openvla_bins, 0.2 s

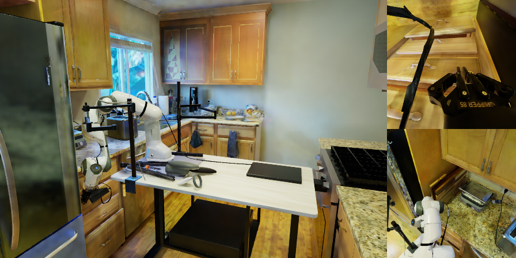R -725 485 1679, -43 73 52, -48 30 -82, 10. Camera 578, 0 -98 -20

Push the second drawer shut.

141 117 121 122 137 120 152
